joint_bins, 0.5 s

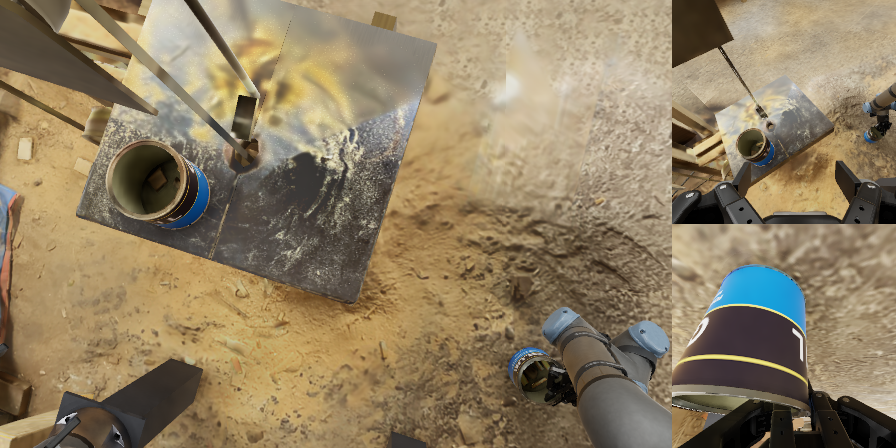R joints -113 -169 -91 -57 87 -7, 269 -574 113, -69 25 -68, -30 -95 -6, 17. L joints -75 -54 -90 -97 70 42, 324 154 1081, 54 -21 -82, -51 -85 -12, 88. Camera 554 -102 1620, -3 8 -100, 29 -95 -9

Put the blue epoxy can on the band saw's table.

127 139 120 125 128 128 0 128 128 128 128 128 128 255
